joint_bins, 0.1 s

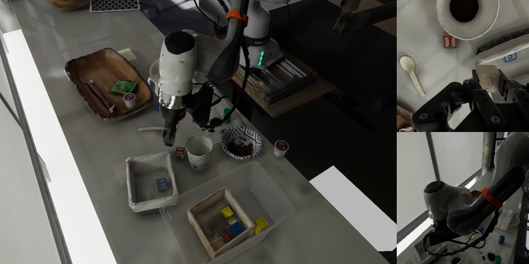R joints 35 27 -4 -105 -8 136 76, 581 329 162, 13 -6 -99, 64 77 3, 30. Camera 805 874 871, -33 -56 -76, -86 51 0

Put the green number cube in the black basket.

126 143 129 148 127 126 116 0
